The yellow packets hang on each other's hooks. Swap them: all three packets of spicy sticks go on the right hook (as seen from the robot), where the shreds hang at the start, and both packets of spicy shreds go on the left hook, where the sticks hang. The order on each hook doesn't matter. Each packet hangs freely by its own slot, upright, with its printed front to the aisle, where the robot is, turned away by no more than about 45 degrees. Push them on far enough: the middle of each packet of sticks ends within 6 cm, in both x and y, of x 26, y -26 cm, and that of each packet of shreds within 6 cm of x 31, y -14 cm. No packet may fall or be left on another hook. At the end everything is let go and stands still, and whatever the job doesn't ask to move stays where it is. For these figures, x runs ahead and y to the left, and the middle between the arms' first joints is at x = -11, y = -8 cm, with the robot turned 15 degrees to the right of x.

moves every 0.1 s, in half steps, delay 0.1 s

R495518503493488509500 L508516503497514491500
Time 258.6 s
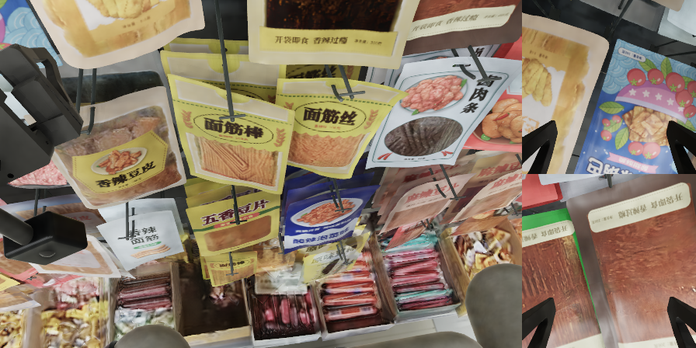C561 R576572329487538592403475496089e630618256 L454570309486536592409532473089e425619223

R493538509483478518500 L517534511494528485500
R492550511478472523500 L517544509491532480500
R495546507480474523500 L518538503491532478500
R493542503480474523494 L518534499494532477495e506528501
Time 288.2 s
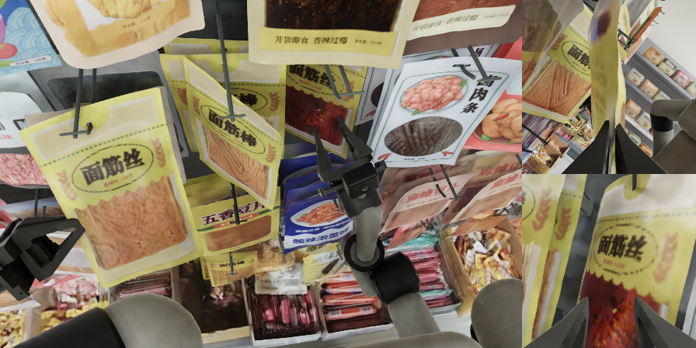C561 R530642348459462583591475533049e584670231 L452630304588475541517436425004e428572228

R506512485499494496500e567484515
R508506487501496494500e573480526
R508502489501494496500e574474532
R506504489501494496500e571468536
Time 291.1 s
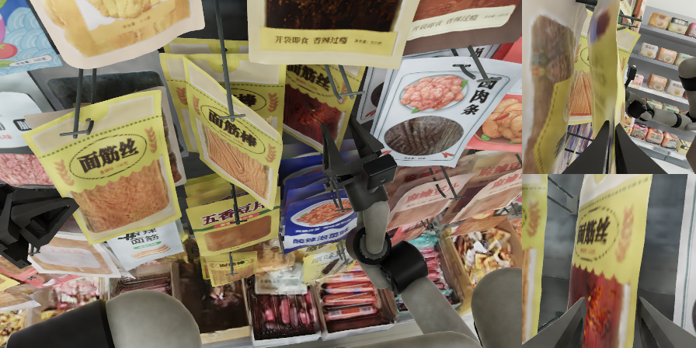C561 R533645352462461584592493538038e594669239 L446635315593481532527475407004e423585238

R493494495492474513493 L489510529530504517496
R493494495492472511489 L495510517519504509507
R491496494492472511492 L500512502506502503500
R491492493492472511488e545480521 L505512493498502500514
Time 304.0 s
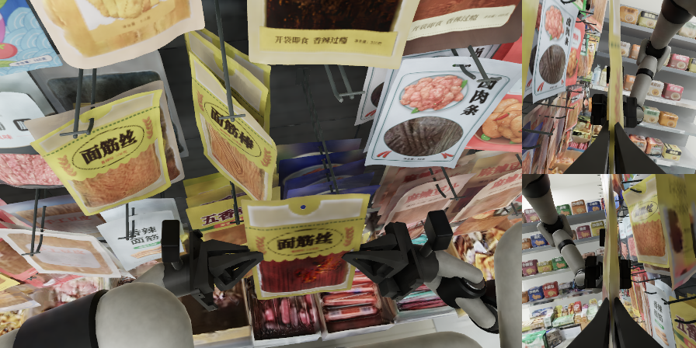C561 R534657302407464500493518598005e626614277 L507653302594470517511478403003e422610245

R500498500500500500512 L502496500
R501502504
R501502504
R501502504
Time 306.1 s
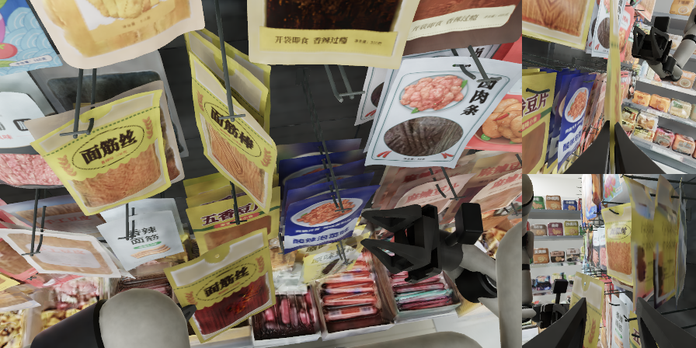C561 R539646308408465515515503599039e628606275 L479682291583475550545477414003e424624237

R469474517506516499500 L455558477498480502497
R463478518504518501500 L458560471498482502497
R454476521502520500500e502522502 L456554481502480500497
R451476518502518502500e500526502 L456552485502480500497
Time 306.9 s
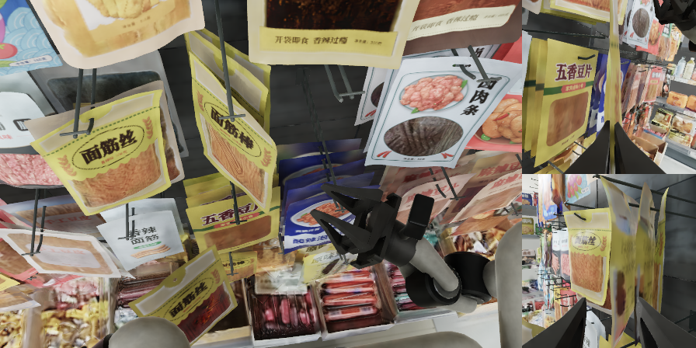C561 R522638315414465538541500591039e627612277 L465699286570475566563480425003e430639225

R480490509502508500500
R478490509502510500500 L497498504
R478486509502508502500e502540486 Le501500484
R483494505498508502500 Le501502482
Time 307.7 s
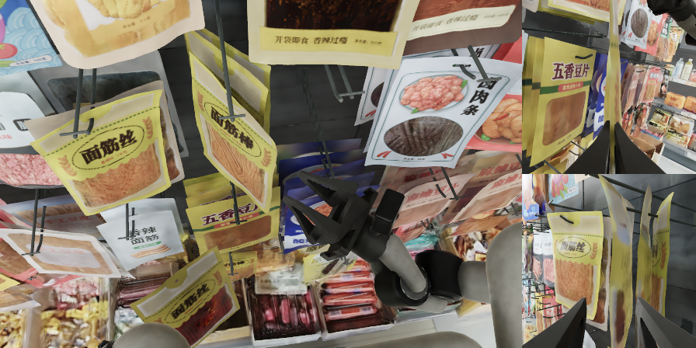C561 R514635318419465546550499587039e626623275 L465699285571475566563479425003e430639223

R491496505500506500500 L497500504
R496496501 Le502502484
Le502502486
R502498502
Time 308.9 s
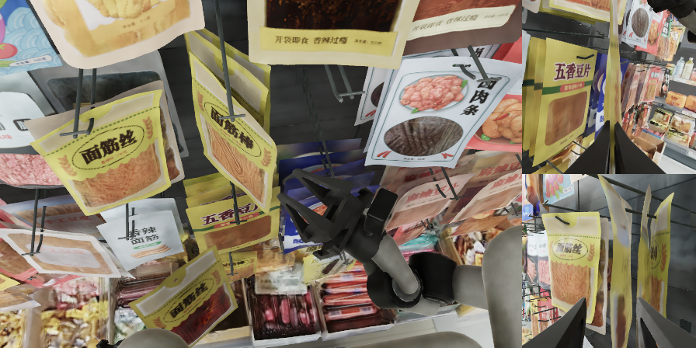C561 R513635319420465549552500585039e625628272 L465699286571475566563480425003e430639221

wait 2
R482500509
R467500519
R458498524
R460500524
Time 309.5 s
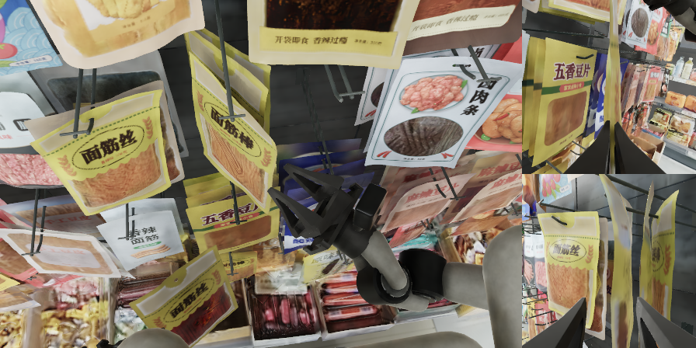C561 R509634321421465550554500584039e623632273 L465699286571475566563480425003e430639221

R474500512
R492500513502492502492e496510499
R505502521500486500492e505492505
R506504513500490500495
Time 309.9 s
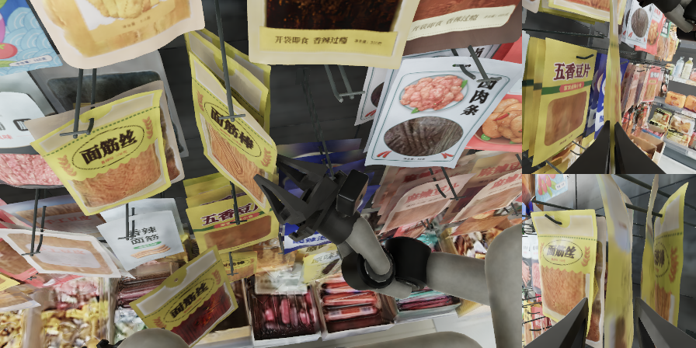C561 R505634326420464548552500586034e620637275 L465699286571475566563480425003e430639221

R505504507500490498490
R506504511500490498490
R508502515500490498495
R505504505500492500500
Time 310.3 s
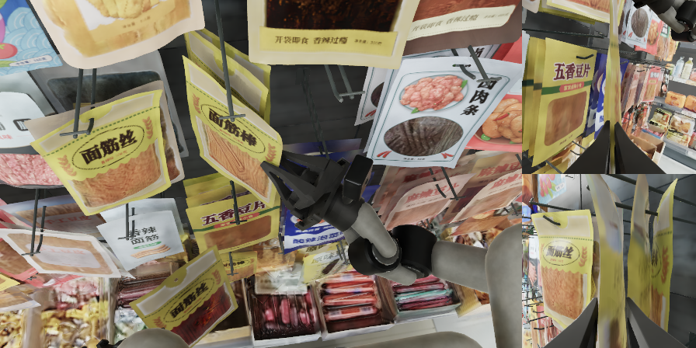C561 R506634329417464543546501589021e621635276 L465699286571475566563480425003e430639221

R505502505500492500490
R505504509500490498490
R506502513502490498495e503474519
R505502507502492500500e501476516
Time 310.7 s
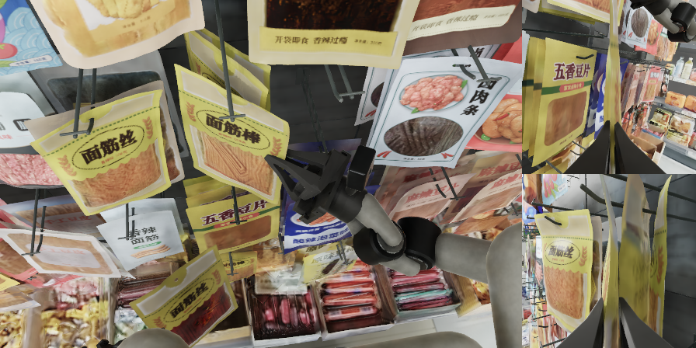C561 R507634331415464540542500591011e621633277 L465699286571475566563480425003e430639221

R502504500500494498496
R502504498498494500500
R501508496498494500490
R501506496498496498493
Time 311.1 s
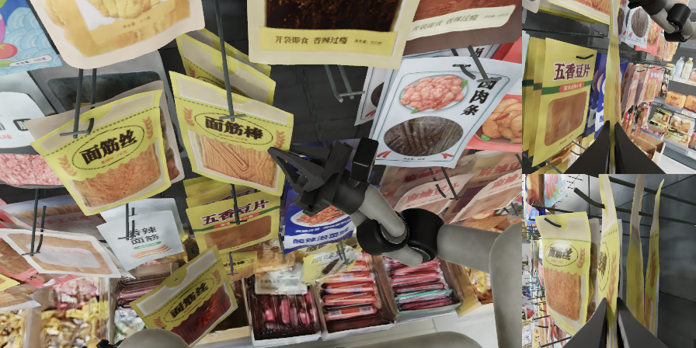C561 R508633332415464537540500592006e621630280 L465699286571475566563480425003e430639221

R501506496498498498494
R501506496498498500495
R501506496
R501506496
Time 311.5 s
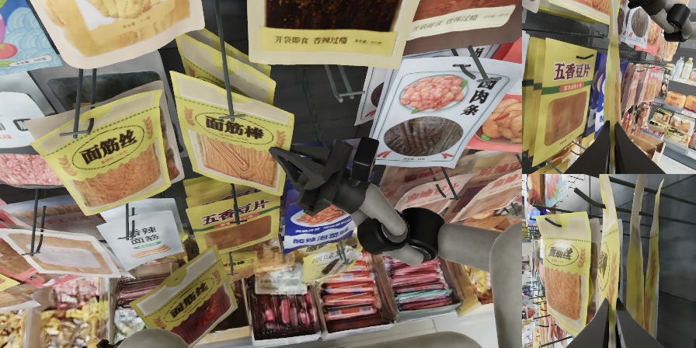C561 R508633332414464537539500592004e621630280 L465699286571475566563480425003e430639221

R501506496
R500506498
R500504498
hold
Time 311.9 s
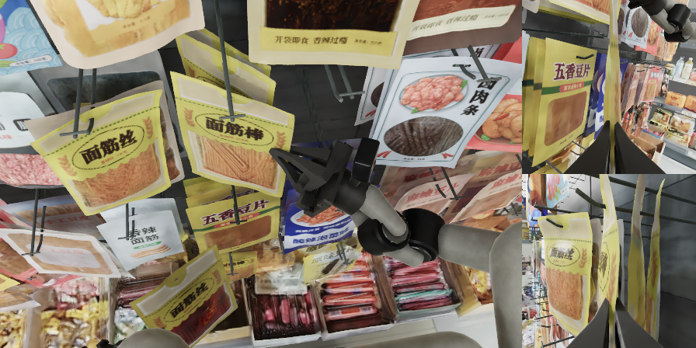C561 R508633332414464536539500592004e622629280 L465699286571475566563480425003e430639221

R500496488488500496496
R501488478475502494496
R504488474469504493496
R506486477469506493496
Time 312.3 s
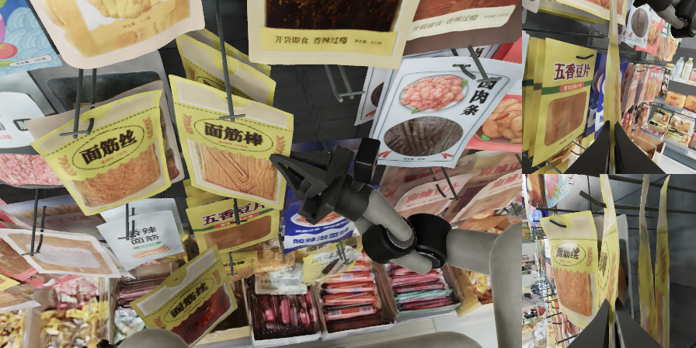C561 R508632328413470539538510592003e624624279 L465699286571475566563480425003e430639221

R504486476469506493496e512432504
R504484476471504493496e504414515
R505480481475504492496
R507478481473506492496
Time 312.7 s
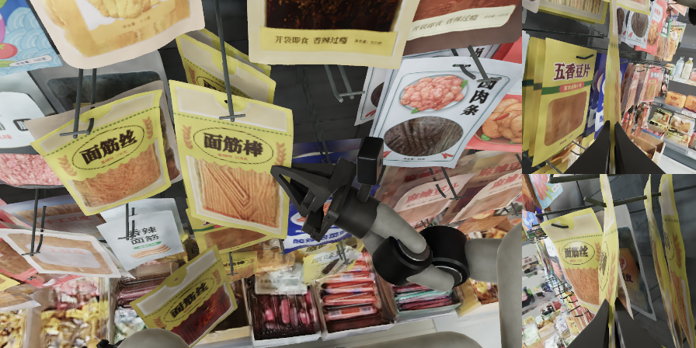C561 R508629322413483546540530587003e626611279 L465699286571475566563480425003e430639221

R505478483474502496496
R506482487480496497496
R508482489482494501496
R508480487484492501496
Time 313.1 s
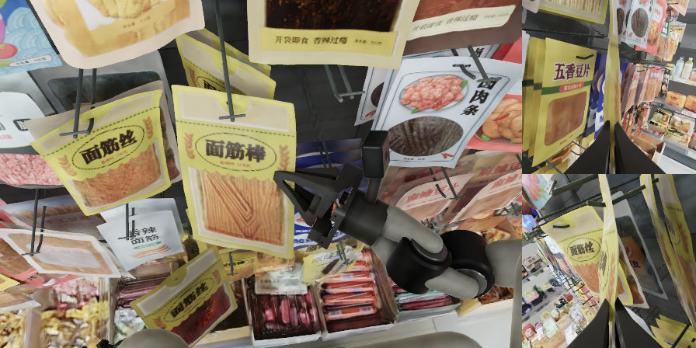C561 R509626318412495548540545579003e625595278 L465699286571475566563480425003e430639221

R506482485490494500496
R504484485496496499496
R501482482
R501484480500500500496
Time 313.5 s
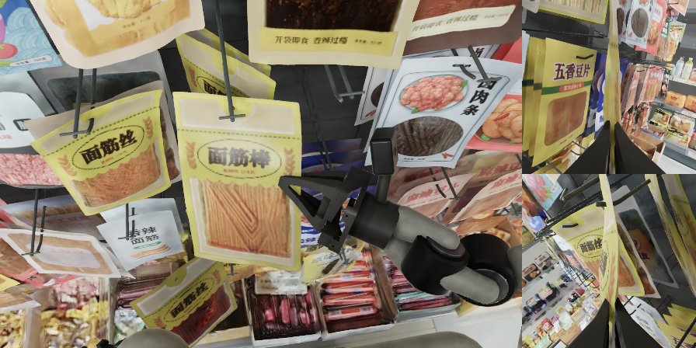C561 R510624314410498545537552577003e624585273 L465699286571475566563480425003e430639221

R502488476
R502492472
R505494458
R506488450
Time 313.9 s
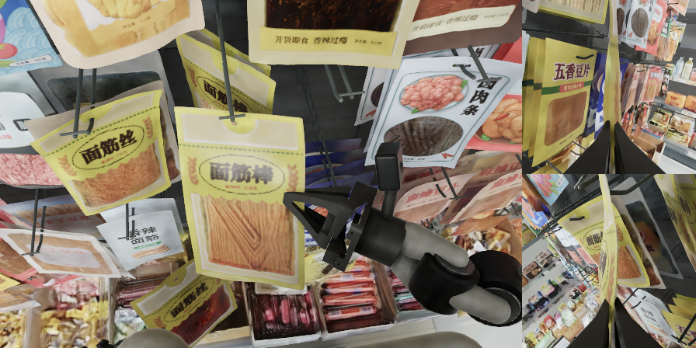C561 R511625308411500545538553576003e624581270 L465699286571475566563480425003e430639221

R529496470511496506496
R554502494517494509496
R570512515519496507496
R568510521517498507496
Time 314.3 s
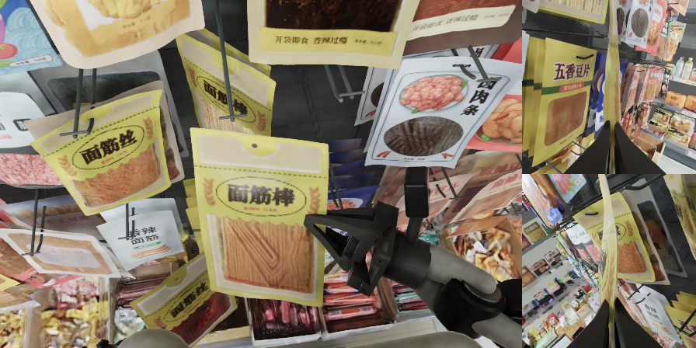C561 R519625303409493540532549581003e624577261 L465699286571475566563480425003e430639221

R557506521515500506496
R557500523516502502496
R559498525516504502496
R558496529516506502497
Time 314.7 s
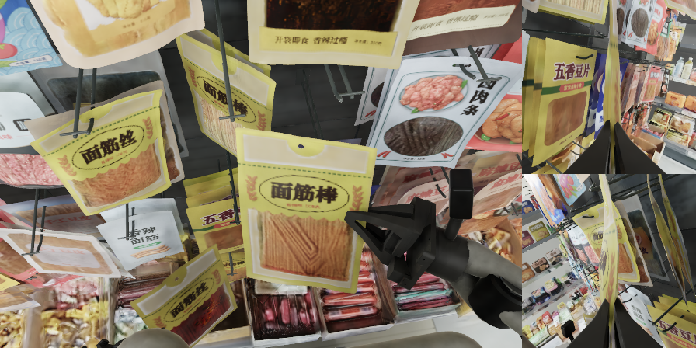C561 R533628307409486539531540586003e625575255 L465699286571475566563480425003e430639221

R533498519510504502497
R525494518510502502497
R525490520510502502497
R527494522510502500497
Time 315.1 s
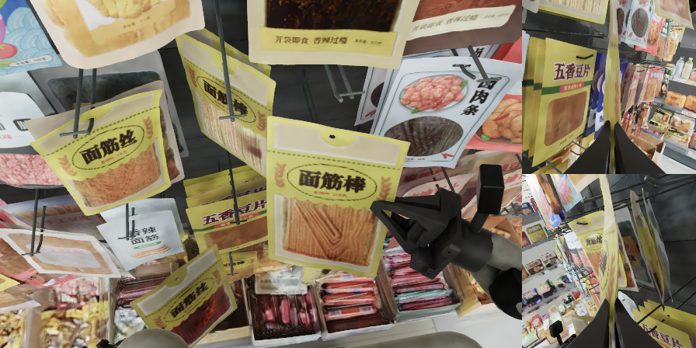C561 R540629310410484540532535588003e625574254 L465699286571475566563480425003e430639221

R522494518508502501497
R512492514506502501497
R504492515
R497490518
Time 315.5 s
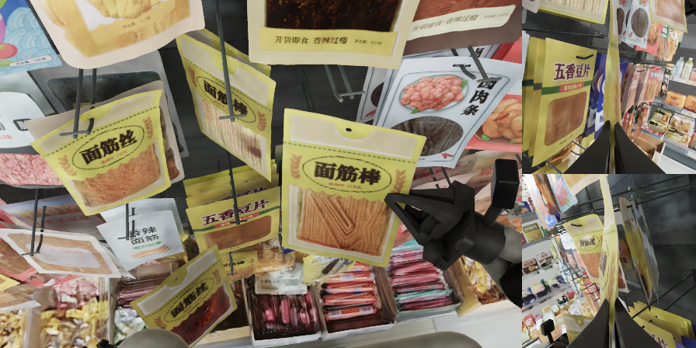C561 R544629312410483541534532588003e625574254 L465699286571475566563480425003e430639221

R495490519
R493490519
R493492519
R494494515
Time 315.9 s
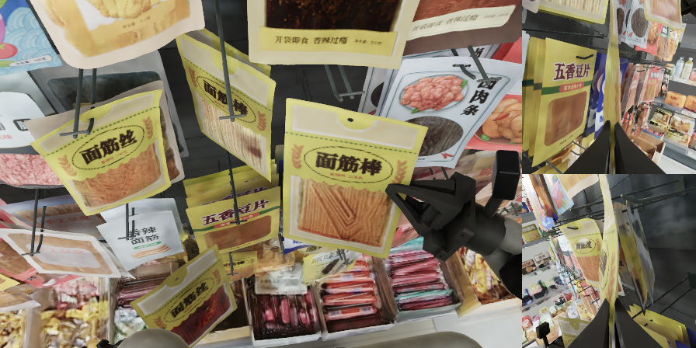C561 R544628315411483541535531588003e625574254 L465699286571475566563480425003e430639221

R494494509
R495494507
R495494507
R495494507
R495494505
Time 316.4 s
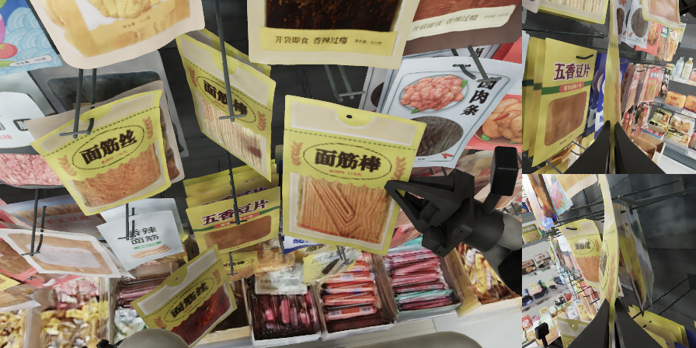C561 R544628316410482541534531589003e625575255 L465699286571475566563480425003e430639221

R497496504
R498498502
hold
hold
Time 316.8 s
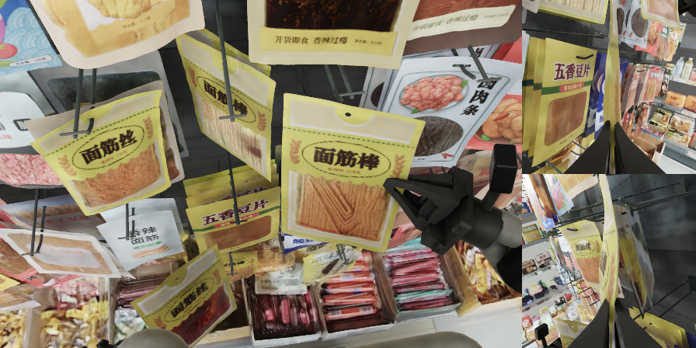C561 R544627316410482540534531589003e625575255 L465699286571475566563480425003e430639221

hold
R499498506498498500497
R500496512496498499497
R500494514494498497497
R497492506
R501490508
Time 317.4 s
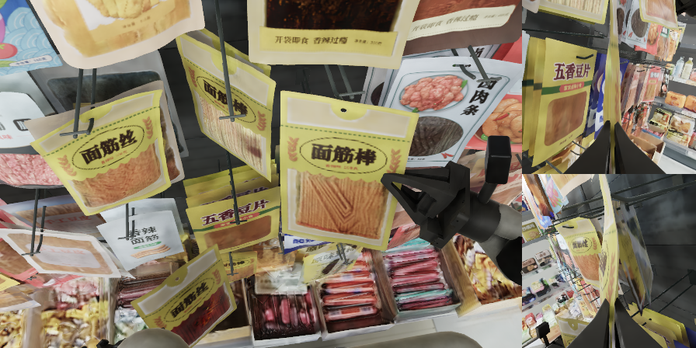C561 R543628319410485540534534588003e625574255 L465699286571475566563480425003e430639221

R498494510
R497496506
hold
hold
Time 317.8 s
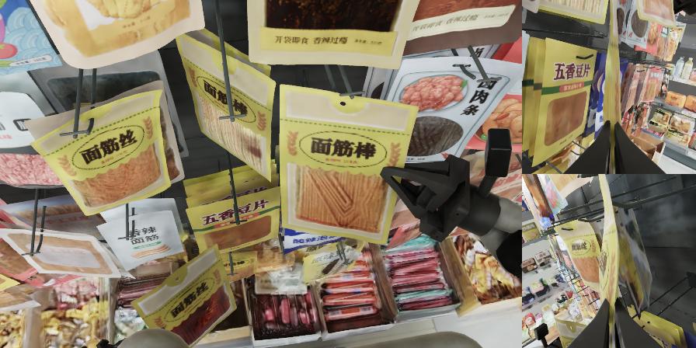C561 R543627320410485540534533588003e625574255 L465699286571475566563480425003e430639221

hold
R501498506
R500498512498500502497
R499498516
R498500514
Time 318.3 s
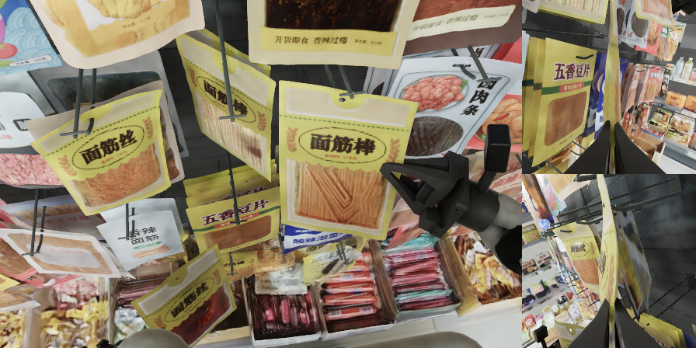C561 R543626322410485540534534588003e625574256 L465699286571475566563480425003e430639221

R496502512
R496506512
R497506508
R497506508
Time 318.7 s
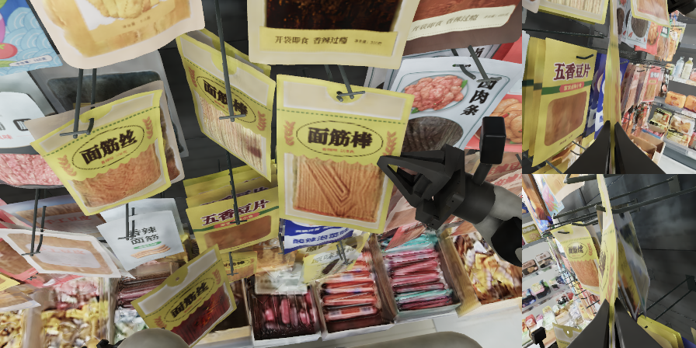C561 R542627324409484539533534588003e625575258 L465699286571475566563480425003e430639221

R496508510
R498508510
R499502506
hold
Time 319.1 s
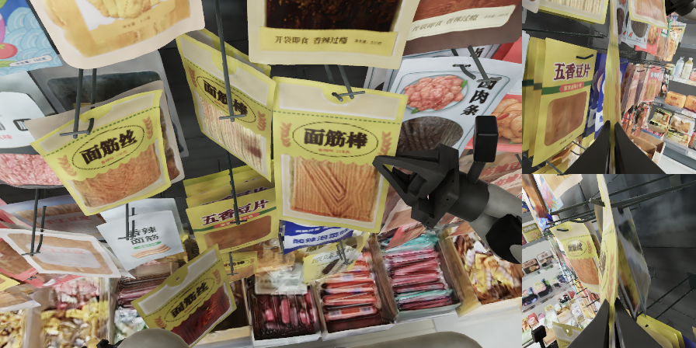C561 R541628325409485539532535588003e625576261 L465699286571475566563480425003e430639221

hold
hold
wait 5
R497506508512510498497
R494512515525522498497
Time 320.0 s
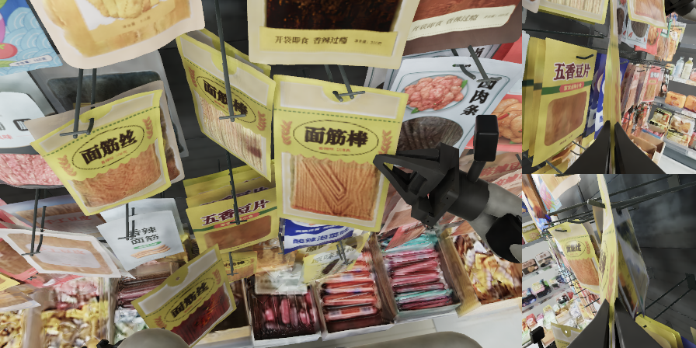C561 R542628326410484541534532588003e625577262 L465699286571475566563480425003e430639221

R488516514525524498497
R484516514522524499497
R483514518522526499497
R481514519520526501497
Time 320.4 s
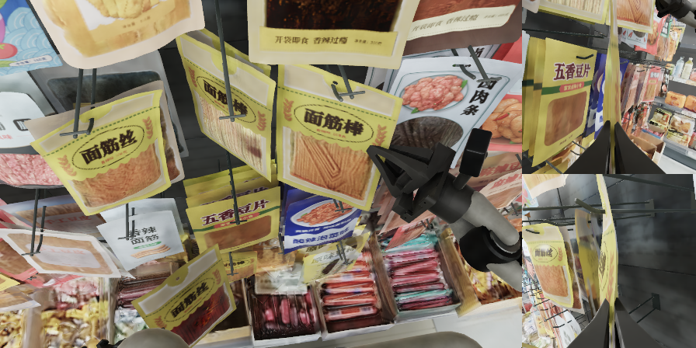C561 R540630331419477554552515584003e624585274 L465699286571475566563480425003e430639221

R481510527518520501497
R485510532518514503497e537598486
R499520522508508501496
R499520516506504501496e513554492
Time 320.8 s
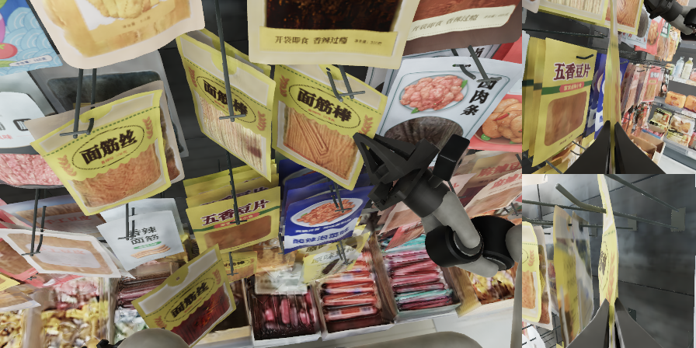C561 R537631337427468561563504578003e625597280 L465699286571475566563480425003e430639221

R499518506500500498514
R499512496498498498506
R499504496
R498504498
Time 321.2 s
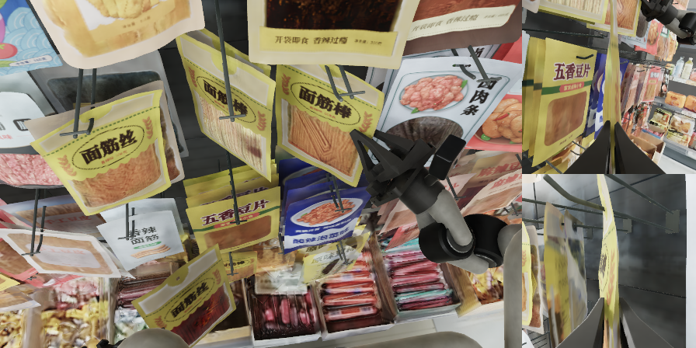C561 R538633339429466561564504577010e626603279 L465699286571475566563480425003e430639221

R500504498
hold
hold
R498502498500500498510
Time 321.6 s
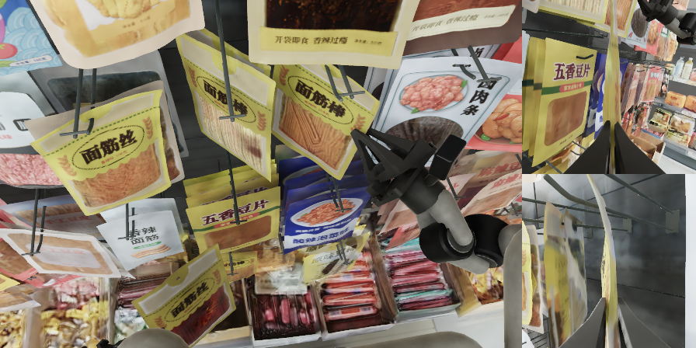C561 R538633339428466561564503577009e626603279 L465699286571475566563480425003e430639221

R498502498500500500510
R500500500500500500506
R500500500
hold
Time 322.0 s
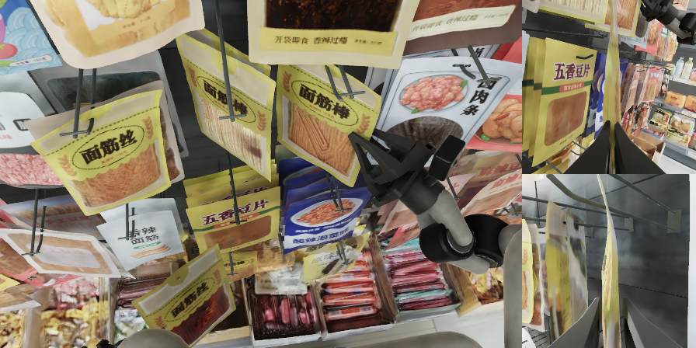C561 R537633339428467561563503577018e626603279 L465699286571475566563480425003e430639221

hold
R512500490
R524500479
R535502471
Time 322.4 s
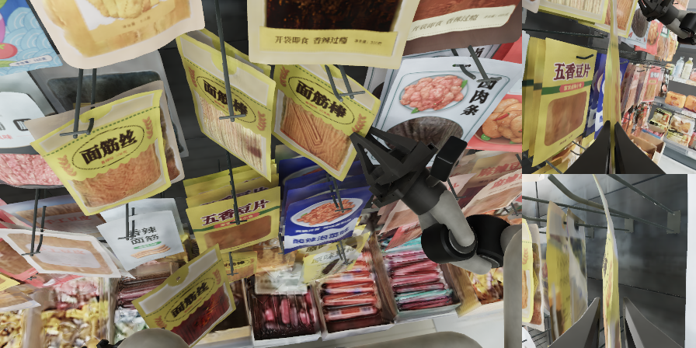C561 R539633338428466560564502577018e627602278 L465699286571475566563480425003e430639221

R538504467
R524512465500496500509
R508520461500492500509
R478532458502486500518
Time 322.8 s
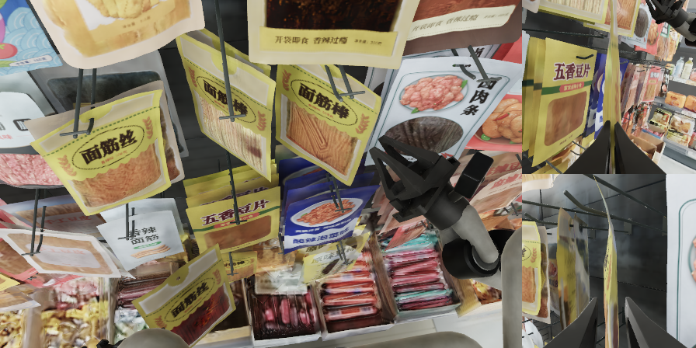C561 R544633332427466559563502578023e628599275 L465699286571475566563480425003e430639221

R456540461504482501514
R459528475504486503507
R453510493502496502500e502550500
R437498504500504500500e509570483
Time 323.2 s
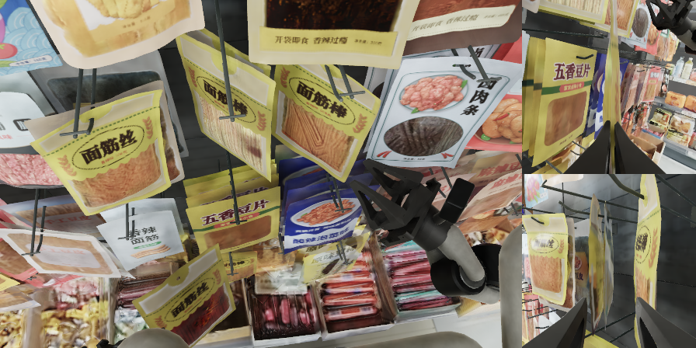C561 R537639327422465551555498583038e627608276 L465699286571475566563480425003e430639221

R436498498495506503500
R441510499494504501500
R444508509496504499500
R447490514
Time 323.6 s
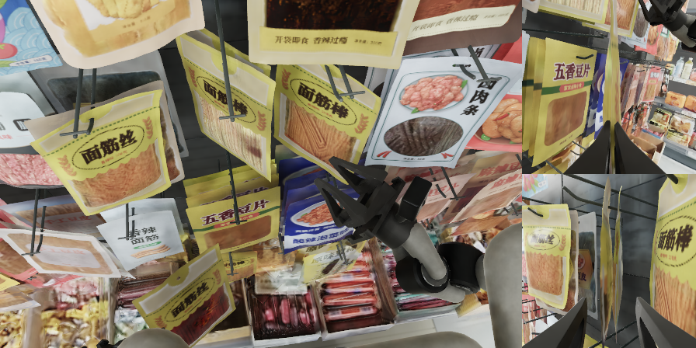C561 R525639327423466553557499582038e628620274 L465699286571475566563480425003e430639221

R468490507
R474494508
R474496510
R474494512
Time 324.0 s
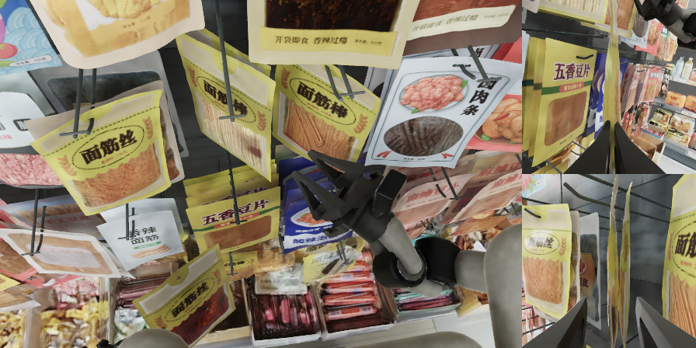C561 R518638329423465554557500582038e625627274 L465699286571475566563480425003e430639221

R480496511e489532494
R484496510e491532493
R483498503498502502500
R483498503
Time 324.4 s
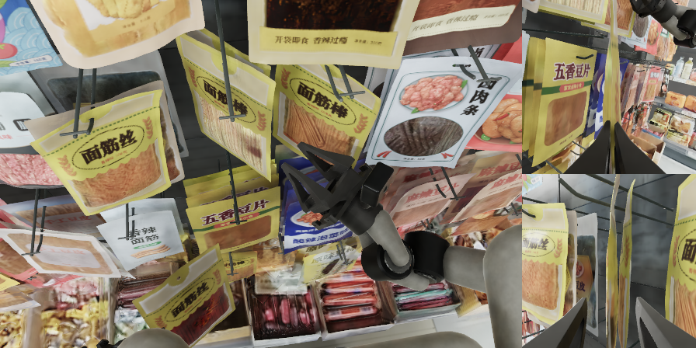C561 R515637331424465555559499581038e623632274 L465699286571475566563480425003e430639221

R485496506
R485496504
R489498502
R496500501
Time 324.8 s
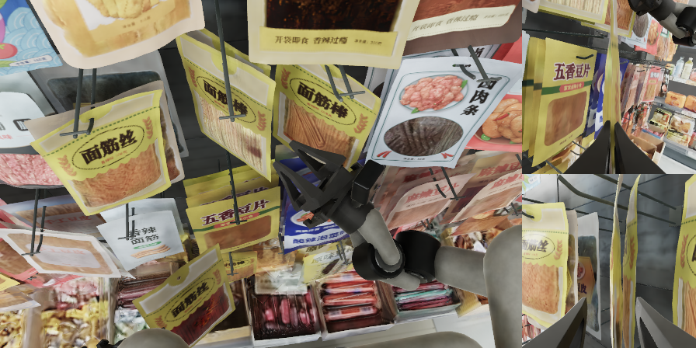C561 R512637332425465555559500581038e621635274 L465699286571475566563480425003e430639221

hold
hold
R484500510
R471500520
R477498515
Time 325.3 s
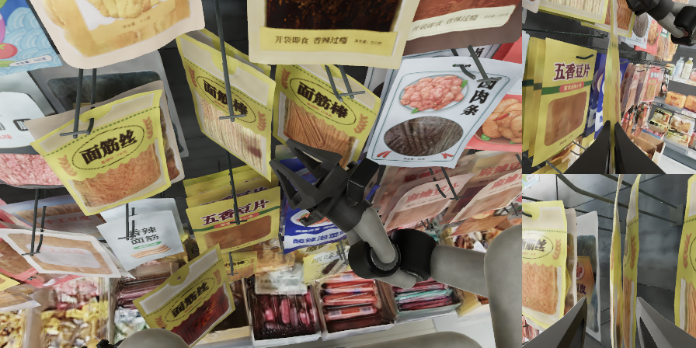C561 R510637333425465556559500580038e620637275 L465699286571475566563480425003e430639221

R478496513500498502496
R477500515e481534493
R477498515e480538489
R485500508
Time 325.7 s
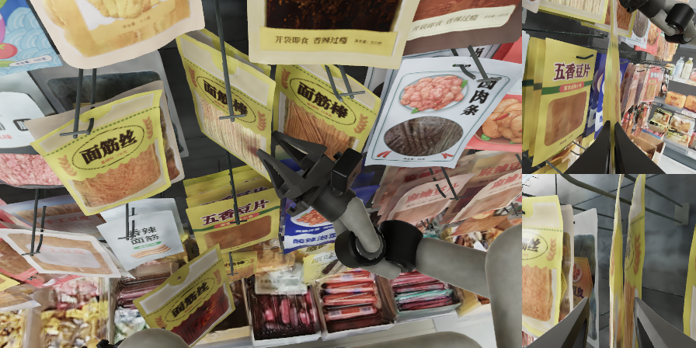C561 R505637337425465555559499580035e616643276 L465699286571475566563480425003e430639221

R491500507500500500492
R494498513500502500492
R496498514500504500500e486526486
R500498514500506500492e485532479
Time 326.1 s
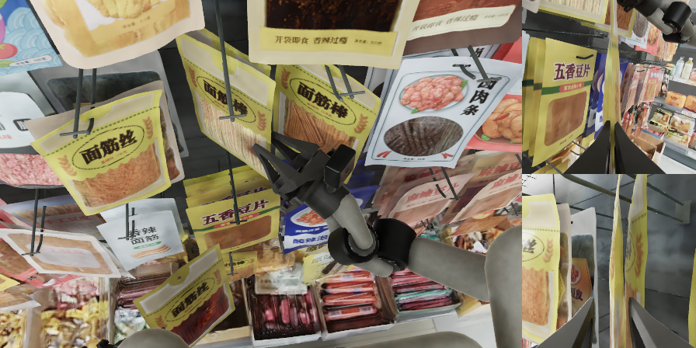C561 R504637339425465556560500580027e614646275 L465699286571475566563480425003e430639221

R498500510500508502492
R497500506500504502495
R501496506500506500491
R503498505500506500491e490524476
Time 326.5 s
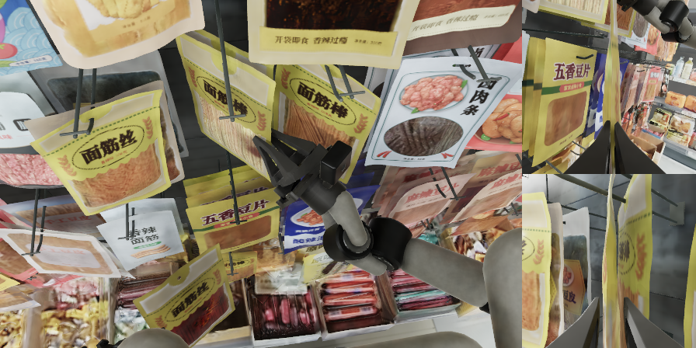C561 R504637340427465559563500578014e611651272 L465699286571475566563480425003e430639221

R503498505500506500493e486528472
hold
R497500495500498500492
R498498500502498500494
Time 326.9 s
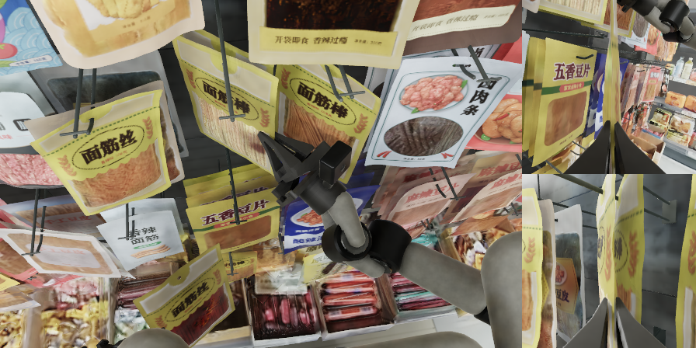C561 R504637341429465562566500575005e610653269 L465699286571475566563480425003e430639221

R500498500502500500495
hold
hold
hold
